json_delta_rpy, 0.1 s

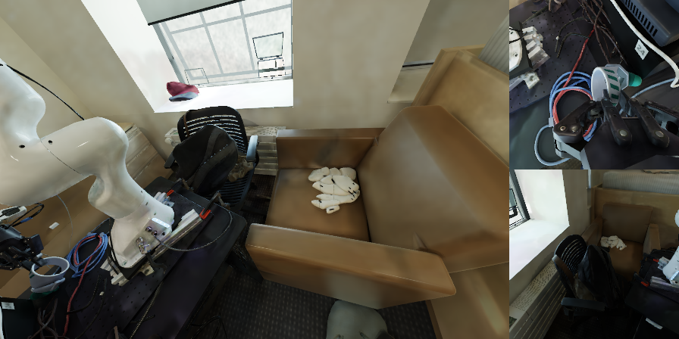R -307 236 66, -11 -58 -81, -90 40 -17, 24. Camera 15 -549 543, 52 48 -71, 52 -84 -18

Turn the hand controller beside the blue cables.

{"arm": {"position": {"x": 2.7, "y": -1.2, "z": 0.2}, "rotation": {"roll": 0.1, "pitch": -0.1, "yaw": -3.8}, "grip": 0.00}}
